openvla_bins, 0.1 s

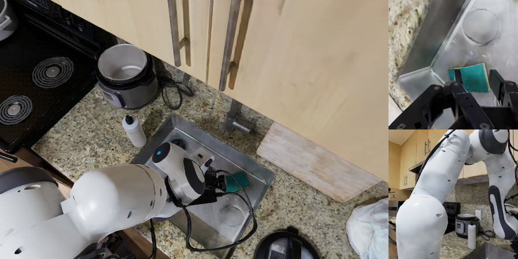R 92 227 943, 56 47 68, -83 27 49, 40. Camera 1135, 0 -45 -89

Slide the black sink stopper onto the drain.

122 122 136 128 120 127 115
